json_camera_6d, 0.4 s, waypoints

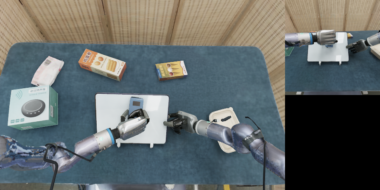R 90 116 777, -99 -14 -8, -3 -30 95, 5, tips -20 100 105, -40 109 134, -45 75 99, -54 73 77, -71 74 70. L -30 69 736, -1 -47 88, 100 3 3, 53, tips -1 90 124, 14 135 150, 23 79 88, 35 78 70, 53 83 64. Camera 847, 2 -37 -93
{"right": {"position": [0.090, 0.116, 0.777], "rotation": [0.161, -0.943, -0.293, -0.030, -0.301, 0.953], "gripper": 0.005, "thumb": [-0.020, 0.100, 0.105], "index": [-0.040, 0.109, 0.134], "middle": [-0.045, 0.075, 0.099], "ring": [-0.054, 0.073, 0.077], "little": [-0.071, 0.074, 0.070]}, "left": {"position": [-0.030, 0.069, 0.736], "rotation": [0.042, -0.882, -0.469, 0.999, 0.032, 0.029], "gripper": 0.053, "thumb": [-0.001, 0.090, 0.124], "index": [0.014, 0.135, 0.150], "middle": [0.023, 0.079, 0.088], "ring": [0.035, 0.078, 0.070], "little": [0.053, 0.083, 0.064]}}

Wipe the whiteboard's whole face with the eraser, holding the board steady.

{"right": {"position": [0.090, 0.116, 0.777], "rotation": [0.165, -0.940, -0.298, -0.028, -0.307, 0.951], "gripper": 0.000, "thumb": [-0.020, 0.100, 0.105], "index": [-0.040, 0.109, 0.134], "middle": [-0.045, 0.075, 0.099], "ring": [-0.054, 0.073, 0.077], "little": [-0.071, 0.074, 0.070]}, "left": {"position": [-0.033, 0.119, 0.753], "rotation": [0.033, -0.888, -0.460, 0.999, 0.020, 0.033], "gripper": 0.044, "thumb": [-0.001, 0.090, 0.124], "index": [0.014, 0.135, 0.150], "middle": [0.023, 0.079, 0.088], "ring": [0.035, 0.078, 0.070], "little": [0.053, 0.083, 0.064]}}
